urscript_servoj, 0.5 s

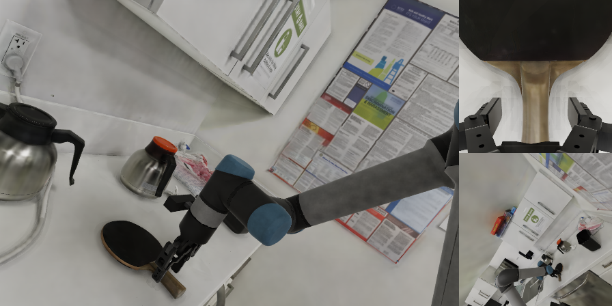R joints -171 -67 124 -147 -90 -14, 455 207 28, 0 0 -100, 39 -92 0, 62. Camera 52 648 430, 70 -69 -16, -52 -66 55
servoj([-2.9860, -1.1684, 2.1579, -2.5585, -1.5717, -0.2430])
rq_move(70)

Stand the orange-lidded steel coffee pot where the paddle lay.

servoj([-2.9880, -1.2153, 2.1499, -2.5093, -1.5718, -0.2431])
rq_move(61)
